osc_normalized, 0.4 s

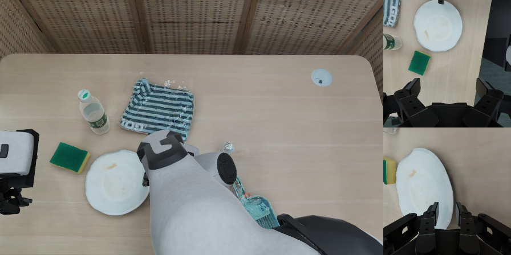R 355 29 44, 10 58 -81, -15 -79 -59, 28. L 334 251 312, 1 1 -100, -100 1 -1, 85. Camera 186 -66 896, 37 -4 -93, -9 -100 1

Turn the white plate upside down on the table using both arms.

[-0.002, 0.000, -0.001, 0.000, 0.000, 0.000, 0.34, 0.000, 0.000, 0.000, 0.000, 0.000, 0.000, -1.00]
